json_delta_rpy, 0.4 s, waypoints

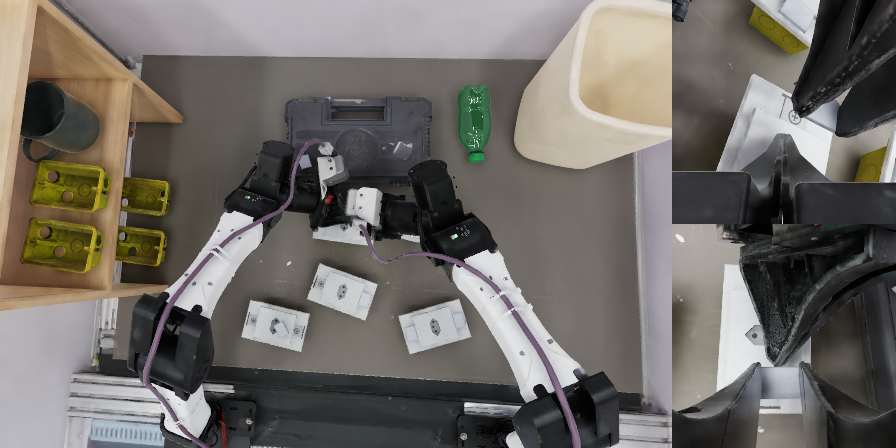R 414 1 108, 10 84 -53, 100 -7 7, 26. L 420 19 69, -3 -93 -36, -83 -17 52, 0. Camera 314 -1 861, 11 6 -99, 4 -100 -6

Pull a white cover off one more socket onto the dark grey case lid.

{"right": {"position": {"x": 53.0, "y": -4.2, "z": 24.5}, "rotation": {"roll": 2.7, "pitch": 0.6, "yaw": -12.2}, "grip": 0.00}, "left": {"position": {"x": -7.3, "y": 4.6, "z": 14.5}, "rotation": {"roll": 1.0, "pitch": 0.8, "yaw": 0.4}}}
